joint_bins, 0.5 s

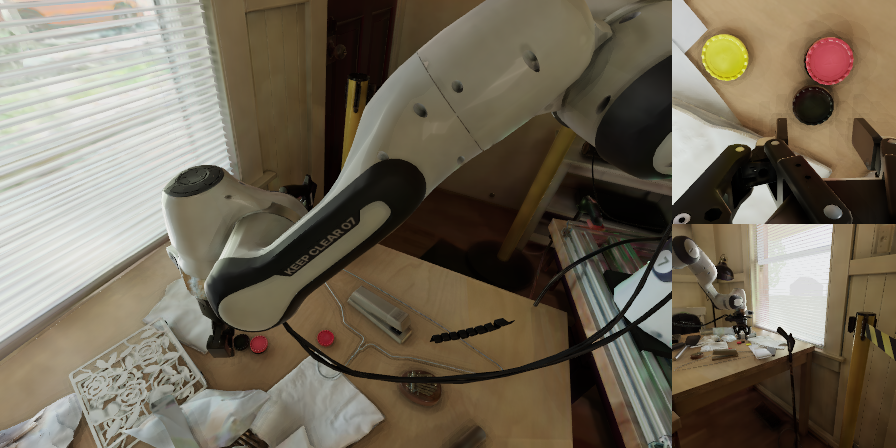R joints 23 66 -10 -70 11 137 -6, 722 206 26, 4 0 -100, -31 95 -1, 52. Camera 471 481 580, 18 -75 -64, -97 -26 4

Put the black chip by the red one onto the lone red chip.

128 128 128 129 128 127 128 152
